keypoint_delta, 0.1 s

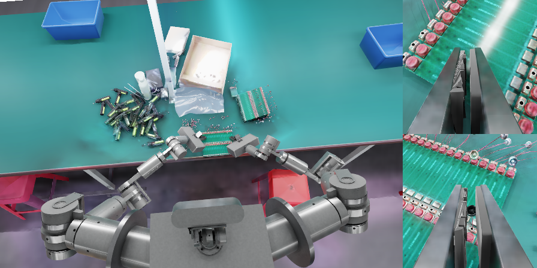R 155 1326 652, -41 63 65, 86 3 51, 6. L -14 1361 674, 58 71 40, 57 0 -82, 3. Camera 1381, -2 89 46, 100 2 0

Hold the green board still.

R500501499489499493511500507 L500500500497500504502500496
